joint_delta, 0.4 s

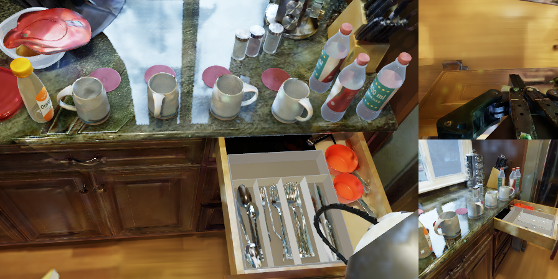R joints -38 -9 -17 -165 7 159 -69, 211 -289 170, 5 1 -100, -14 99 1, 1. Camera -27 197 1091, 54 -4 -84, 7 -99 9

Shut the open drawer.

R519540486514553526448499
